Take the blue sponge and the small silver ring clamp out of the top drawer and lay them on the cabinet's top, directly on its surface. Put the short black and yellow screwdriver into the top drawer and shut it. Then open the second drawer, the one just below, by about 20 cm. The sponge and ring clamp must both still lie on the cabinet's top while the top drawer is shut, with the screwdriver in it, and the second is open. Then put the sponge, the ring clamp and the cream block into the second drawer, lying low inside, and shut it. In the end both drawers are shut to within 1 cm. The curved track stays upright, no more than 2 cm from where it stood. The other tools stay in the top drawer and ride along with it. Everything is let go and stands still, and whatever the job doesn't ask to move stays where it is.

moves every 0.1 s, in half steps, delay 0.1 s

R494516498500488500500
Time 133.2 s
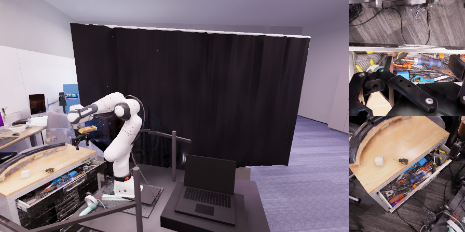C512 R317638555507600494465497406084e423548522

R489532494500474503500
R481550492500460503494
R476564491500450503494
R474570491500444503493
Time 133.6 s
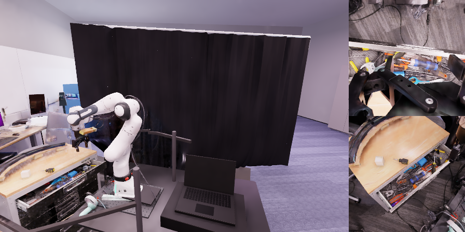C512 R315643554506600495480496402078e422547523

R474572494500442503500
R473572496500442503495
R473572496502442504500
R473570496502442504495
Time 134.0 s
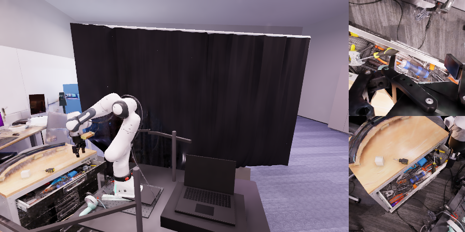C512 R312654552506600496508496400072e416546526

R473570496502442504500
R473570496500442503495
R471570494500442503500
R470572496499440504495
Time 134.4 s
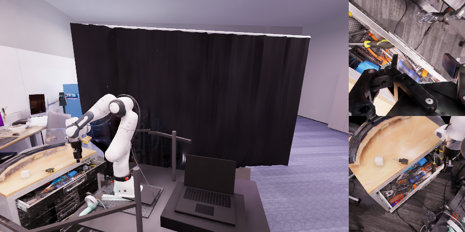C512 R309664550505600498536496407066e409544529

R470572496501440506500
R470572496502440504495
R473572496502442504500
R471572494502442504495
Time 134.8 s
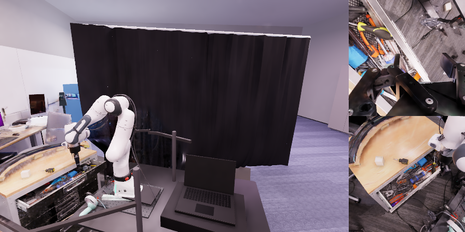C512 R305674549503600499561497421060e401544531

R471572494502442504500
R470572496502442504494
R470572496502442504500
R471580497500448503500
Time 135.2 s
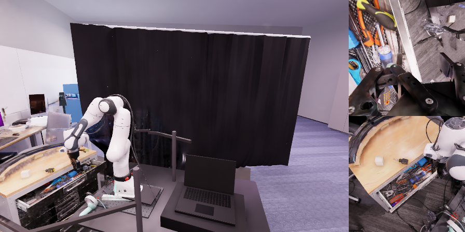C512 R302684547501600500581499442053e390544532

R474586497500454503500
R480592499500468503500
R484598500499482502500
R494580498499492502500
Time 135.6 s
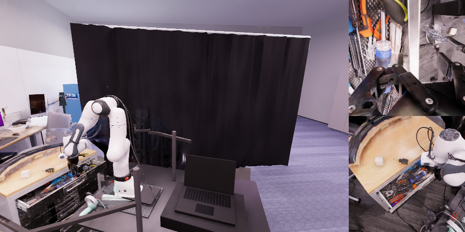C512 R300696546500600501591500458053e379546533

R501562496
R508536494
R513516487
R524504483
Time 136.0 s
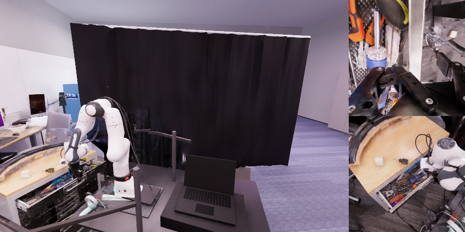C512 R302704546501600501591499459053e371549533

R532500480499498502500
R546496473497500500500
R565494465495500496500
R563494467495500496500
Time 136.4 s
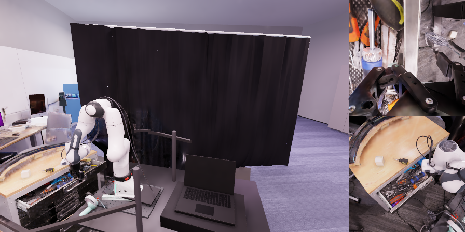C512 R304705545501600501592500460054e372548533

R570494462495500493500
R569494463495500493500
R561494467495502493500
R556496469495502493500
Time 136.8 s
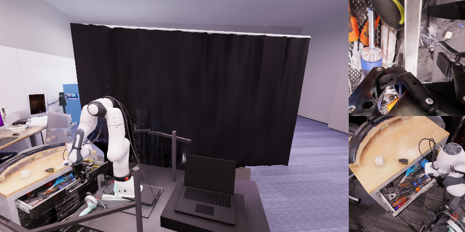C512 R311705542503600500592498461054e375547532

R554496469497504495500
R550496471497504495500
R546496473497502495500
R543496473497502495500
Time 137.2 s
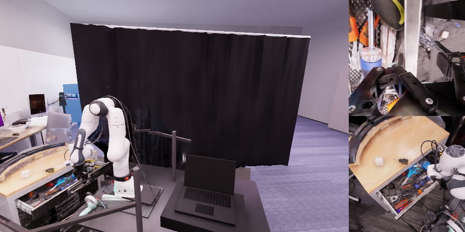C512 R315705540504600499592496461054e377546532

R541496474497502495500
R540496473497504495500
R541496474497504495500
R536496475497504495500
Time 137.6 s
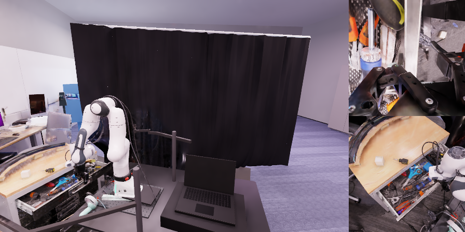C512 R317705539504600499592496461054e379546532

R532496477497502495500
R528496479497502495500
R524496481497502495500
R522496482497502495500
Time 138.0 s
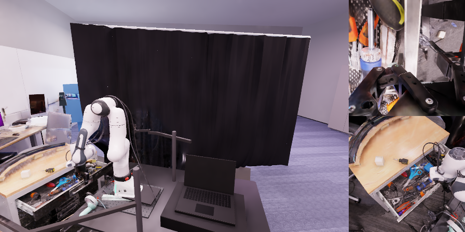C512 R318705539505600499592495461054e380546532

R522496482
R521496484
R517496485
R509496489
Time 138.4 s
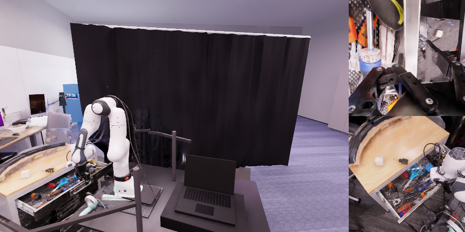C512 R321705537507600498591493459054e381545532

R501496493
R493496499
R490498502
R488498506
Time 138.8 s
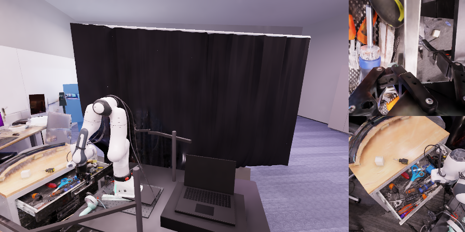C512 R323704536508600497591492460054e383545531

R478494511
R466490516
R461462520
R460438524
R451436545502500504500
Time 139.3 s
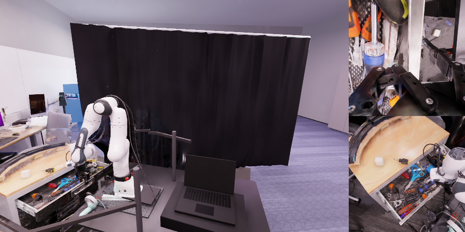C512 R320701535508600497591491460054e385545531

R444442565502498507500
R438464589505498507500
R435484602506496505500
R433496608507494504505
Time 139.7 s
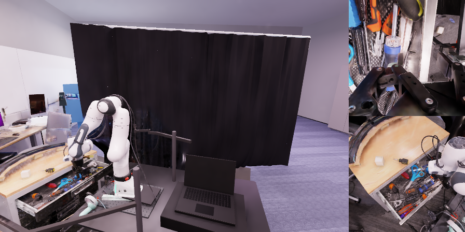C512 R312693541504600496592495460054e389544532

R432506609506494502505
R432512609507494501505
R432516609507494501500
R434518603506494499500
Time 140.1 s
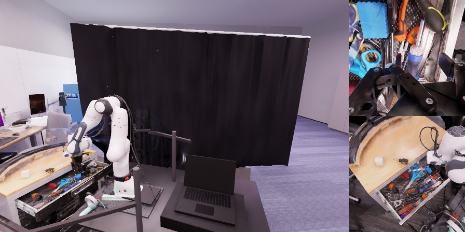C512 R304691551501600497592498462060e385545534

R438518599506494499500
R454518579504496498500
R459518572504496498500
R463518568
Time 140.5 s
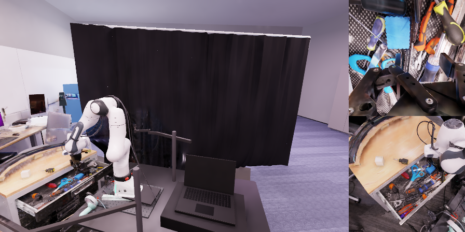C512 R298692559500600498593499464060e379546535

R468516562
R473524558
R477530554
R481534552503500500500
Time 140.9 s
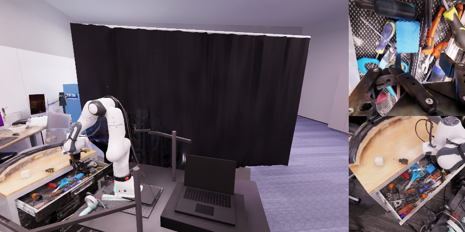C512 R295693562500600498594499465060e375547536

R482532547
R483532546
R483534543
R483534543
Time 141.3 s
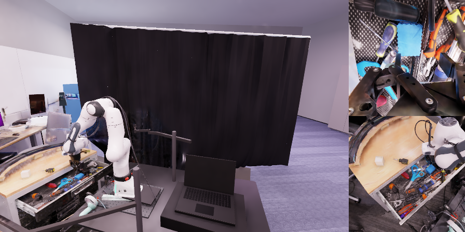C512 R294695563501600498594498465060e372548537

R484536541
R484530541506498502500
R484524541505498504500
R483520540505498504500
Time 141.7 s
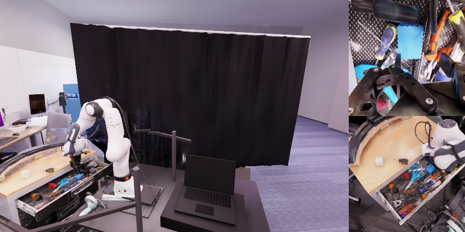C512 R295697563501600498594498465060e370549537

R483516540
R484516539
R484516539
R488516534
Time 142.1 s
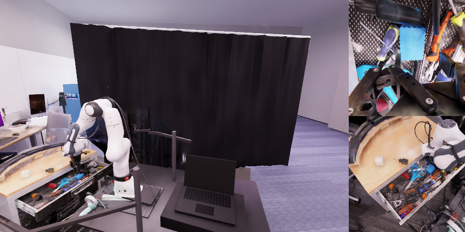C512 R294698565500600499594499465060e369550537

R491512524
R494508511
R496502502
R500498497
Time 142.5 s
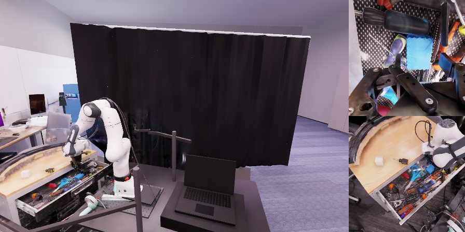C512 R292700569500600500594500465060e366551538

R501496496
R501494496
R501494496
R503494497
R503496497
R503496497
R503496497
R504496498
R504496498
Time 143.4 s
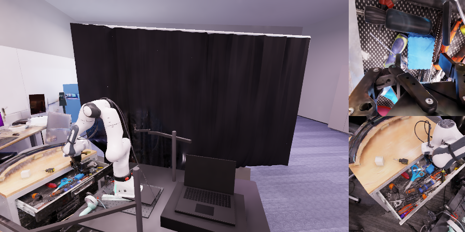C512 R292700568500600500594500466060e366551538

R504498498
R507498498
R507500498
R506500499
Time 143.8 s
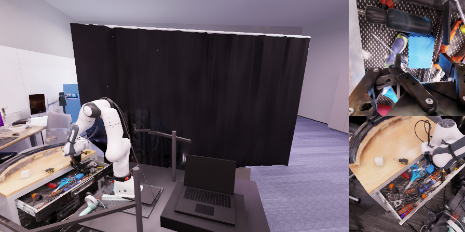C512 R292700568499600500594500466060e366551538

hold
hold
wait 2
R501506493501506498500
R503514484501508498500
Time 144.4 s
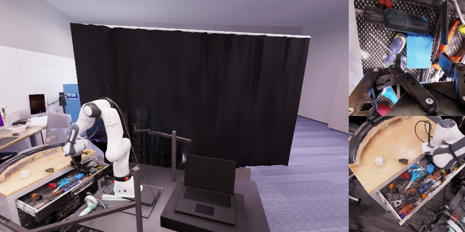C512 R292700568500600500594500465060e367550538

R503526484501508498500
R500534487
R495532493
R493536496
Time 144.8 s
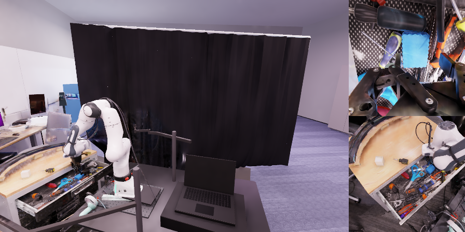C512 R294701566501600500593499463060e366551538

R490536500
R490536500
R490532500
R490530500
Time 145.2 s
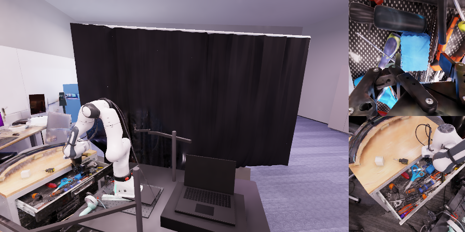C512 R294704566501600500593499463060e364552538

R487532500
R487532500
R487528500
R487524500
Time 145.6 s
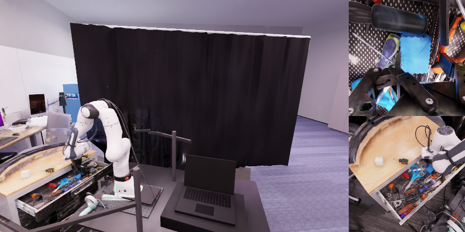C512 R294707566501600501593499463060e362553538

R487520503
R487516503
R487514503499502502460
R489510504499500502460
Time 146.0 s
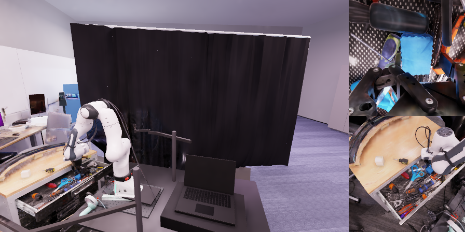C512 R294708565500600500592500462056e360554538

R493506505499500502460
R499502504500498500460
R502500501500498500463
R502500501500498500464
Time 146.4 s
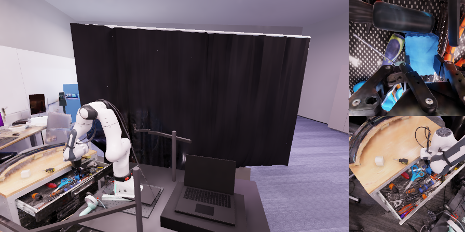C512 R293709566500600500592500461036e359554539

R502500501500498500464
R502500501500500500464
hold
hold
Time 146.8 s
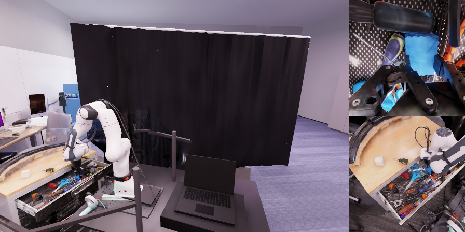C512 R293709566500600500592500462036e360554539

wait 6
R502466501500504500490
R502432501500508500490
R499390502500514500490
R497358500500518497490
R486336504501526498490
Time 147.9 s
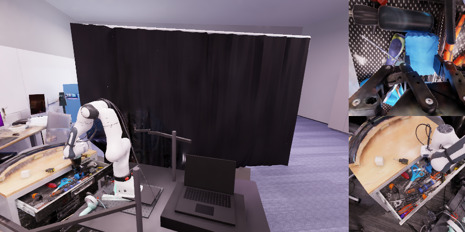C512 R291701567499600500590501457036e365551538

R478330508501534498490
R466350513501538498490
R459372518501540496490
R451408525502540494490
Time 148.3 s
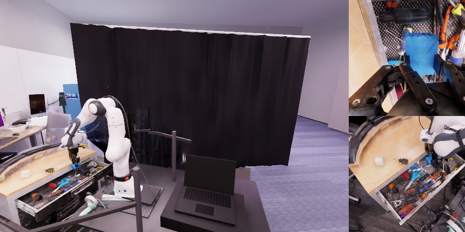C512 R285679570497600498581502442036e376547537

R444436531504538493490
R434462537504536493490
R427480542505534491490
R425492542502534491490
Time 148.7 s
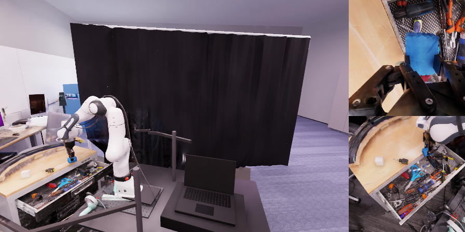C512 R275670574496600499570502428036e375548537

R423498541502532491490
R426500537501530493490
R431498534501530493490
R453496523499522492490
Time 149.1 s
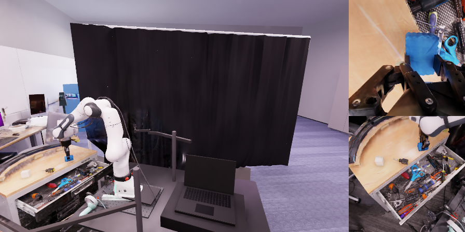C512 R265671580497600500559502419036e366551539

R462502518498518493490
R470508514499516494490
R480506509499512494490
R488510506499510494490
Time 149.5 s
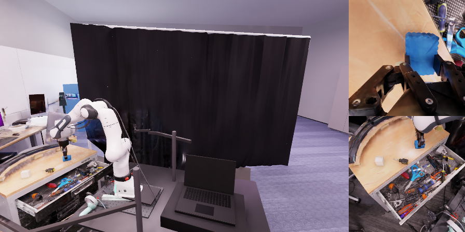C512 R259673582498600500554501416036e360554540

R494512501499508494490
R497512500501506496490
R498508499500504497490
R497506500
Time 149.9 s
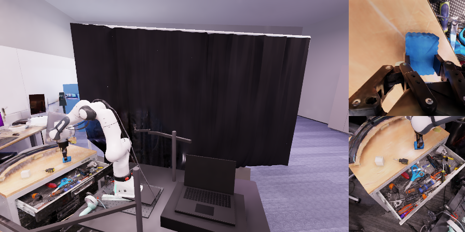C512 R259676582500600500553500415036e357556541

R494506501
R494508501
R494510501
R494504501
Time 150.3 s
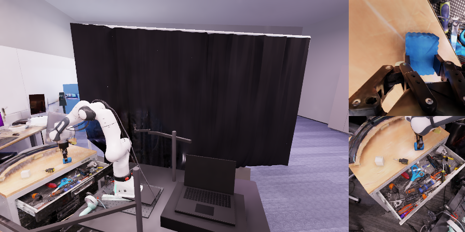C512 R259678583500600499552500415036e356556541

R494500501
R494498501503502500529
R494498501503502500529
R494498501503502500529
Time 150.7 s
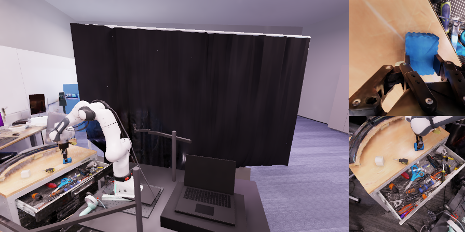C512 R259679583500600500552500415044e355557541

R496496499501502498520
R496494499501502498511
R497494497
R500496497
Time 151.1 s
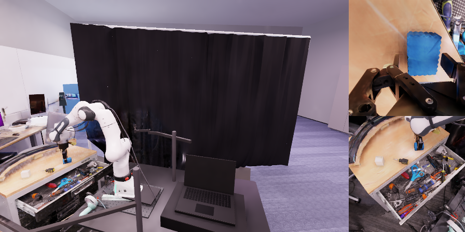C512 R258679583499600500551500414064e355557541

R503498497
R504498498
R506500499
R506498502
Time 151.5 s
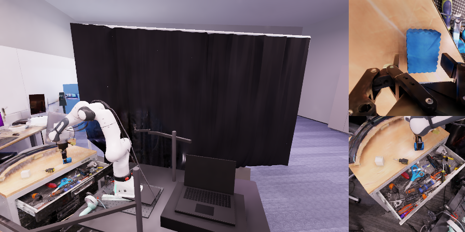C512 R258679582499600500551500414064e355557541

R506498502
R505498504
R503500503
hold
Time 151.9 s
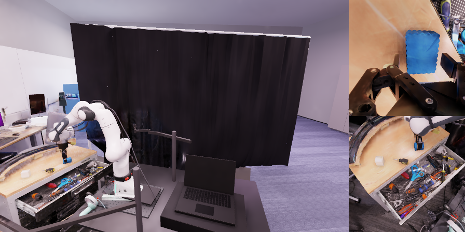C512 R259678582500600500551500414064e355557541

hold
hold
R501466498
R501430496
R504424470499496502500
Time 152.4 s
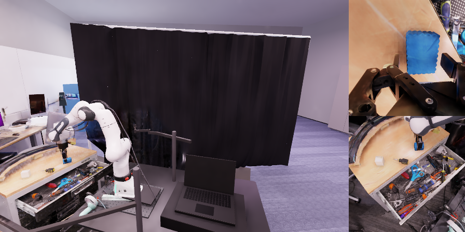C512 R258677583501600500551500414064e356556540

R508430442499492502500
R514456416499490502500
R518480401499488502500
R523498395497488500500
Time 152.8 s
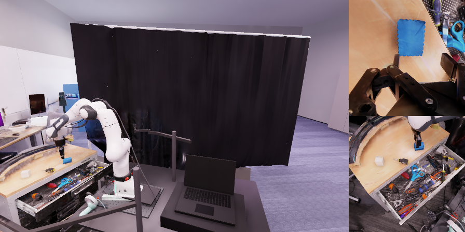C512 R257668574501600501555500416064e360554538

R528504396497486500500
R527504401499486502495
R526500402497486503495
R523500402499488504500
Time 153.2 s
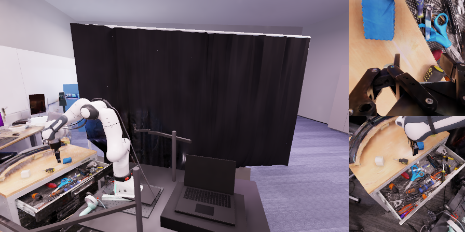C512 R259670559504600500560497420059e362552535

R521498401499488504500
R520500403498488506500
R518500401498486506500
R519500404498486506500
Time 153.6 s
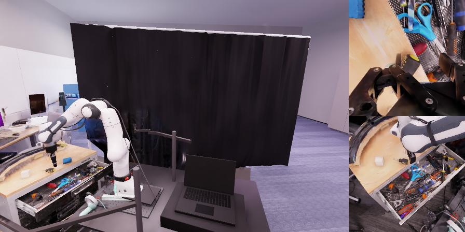C512 R261670544505600499565496424059e364551532

R519502404498486506500
R517504406499486507500
R517506406499486507500
R516510407498486506495
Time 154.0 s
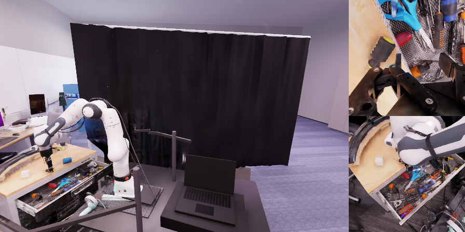C512 R262671530505600499571495429059e365551529

R516514407498486506495
R515522412498488506500
R514530413498488506500
R513540415498486506500
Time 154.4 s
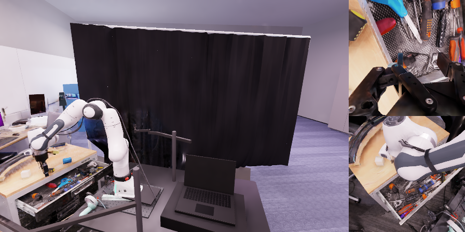C512 R264674516505600498575495434054e365551526

R509550417499486504500
R507556418497486503500
R505562421497488503500
R503562423497488503500
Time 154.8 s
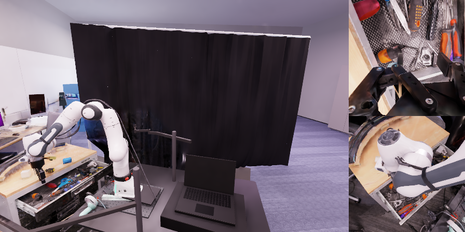C512 R266680504506600498580494440054e362553523

R501560426496488505500
R500558433498488506500
R497556441498490506500
R495556455498492506500
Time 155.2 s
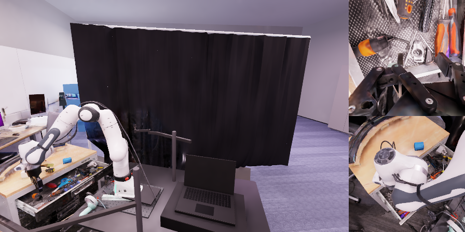C512 R268689494506600498583494445054e357555520

R492554468496496505500
R491540480
R490534487
R490528490
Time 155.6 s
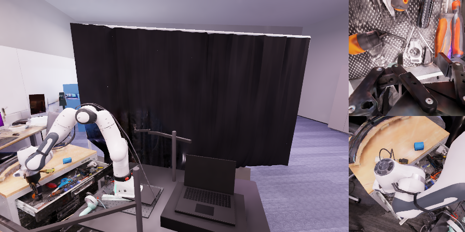C512 R268696491506600498584494446054e354558519

R490526490
R490522490
R490522490
R490520490
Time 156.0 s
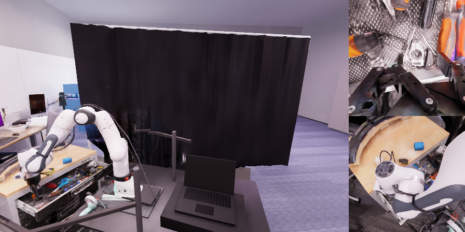C512 R268699491506600498584494446054e352560518

R490520490
R492520491
R492516491
R492510491
